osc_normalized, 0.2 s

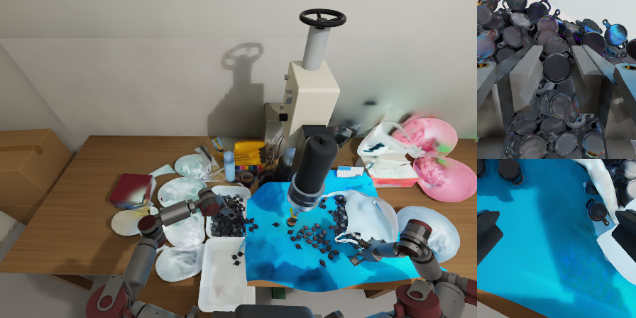R 321 -460 159, 30 3 -95, 61 -77 17, 82. L 535 124 91, 21 -31 -93, -83 -56 0, 22. Camera -53 62 1222, 66 3 -75, 3 -100 -1

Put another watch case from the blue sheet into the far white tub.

[0.000, 0.000, 0.000, 0.000, 0.000, 0.000, -0.99, -0.010, -0.001, -0.063, 0.000, 0.000, 0.000, 0.72]
